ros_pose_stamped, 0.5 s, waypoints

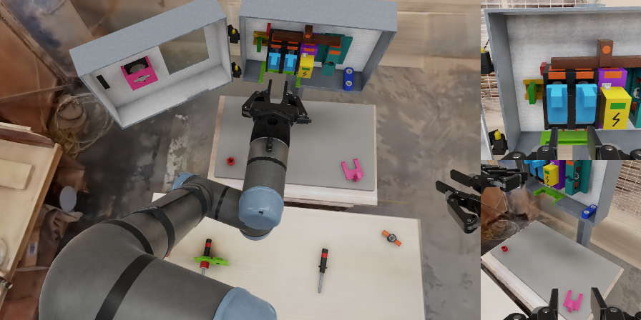R 447 -277 1158, 64 46 -62, 60 -80 3, 34. L 665 40 1122, 97 -10 -22, -10 -99 0, 31. Camera 247 80 1769, 35 5 -94, 5 -100 -3
right_pose: {position: {x: 0.4473, y: -0.2768, z: 1.1582}, orientation: {x: -0.851, y: -0.289, z: -0.420, w: 0.127}}
right_gripper: {position: 0.0343}
left_pose: {position: {x: 0.6647, y: 0.0397, z: 1.1219}, orientation: {x: 0.781, y: -0.042, z: 0.622, w: 0.031}}
left_gripper: {position: 0.0312}

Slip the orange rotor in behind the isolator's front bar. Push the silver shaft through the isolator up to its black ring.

right_pose: {position: {x: 0.4375, y: -0.2666, z: 0.9914}, orientation: {x: -0.919, y: -0.380, z: -0.107, w: 0.003}}
right_gripper: {position: 0.0340}
left_pose: {position: {x: 0.5824, y: 0.1370, z: 1.0181}, orientation: {x: 0.912, y: -0.104, z: 0.394, w: -0.031}}
left_gripper: {position: 0.0403}
